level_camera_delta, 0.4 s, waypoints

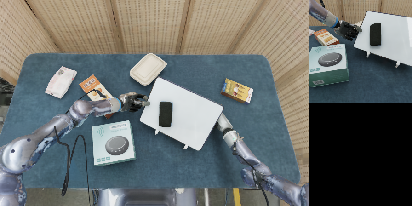R 211 779 232, -96 26 13, 16 9 98, 6, tips -20 100 106, -41 110 134, -45 75 99, -54 73 77, -71 74 70. L -10 728 291, 100 1 -6, 3 74 67, 5, tips -4 99 106, 16 108 142, 22 79 88, 35 79 70, 53 83 64. Camera 854, 1 93 37, 100 -1 0

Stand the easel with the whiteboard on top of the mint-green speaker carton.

R469434499500496503494t500500501i500500500 L466433486501494500495t500500500i500500500
